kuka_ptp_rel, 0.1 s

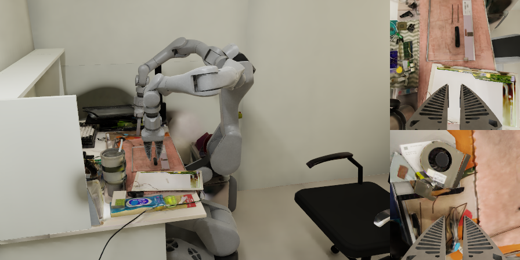R joints 35 -61 -152 -85 -55 48 13, 237 -435 20, 14 1 -99, -1 100 0, 38. L joints -34 73 127 -137 -45 53 -44, 120 172 116, 1 -26 -97, -100 -6 0, 27. Base. Camera 57 1697 805, -8 -94 -34, -100 9 0

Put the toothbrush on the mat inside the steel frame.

R: PTP_REL {A1 -0.16, A2 0.08, A3 0.03, A4 0.07, A5 0.00, A6 -0.13, A7 -0.04}
R: GRIP(39.4)
L: GRIP(27.6)
